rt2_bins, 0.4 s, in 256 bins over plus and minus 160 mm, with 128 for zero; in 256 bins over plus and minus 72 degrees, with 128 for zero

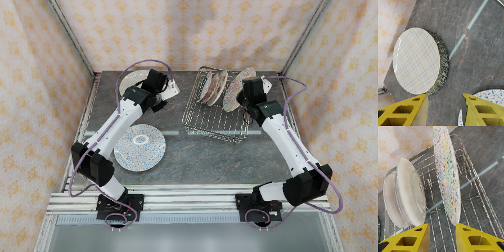R 384 -236 267, 76 -11 -64, -45 -80 -39, 21. L 391 136 249, 63 -6 -77, -69 -50 -53, 29. Camera -153 21 971, 49 -2 -87, -1 -100 2

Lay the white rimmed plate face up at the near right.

0 127 129 128 129 128 128 195 128 128 128 128 128 128 174
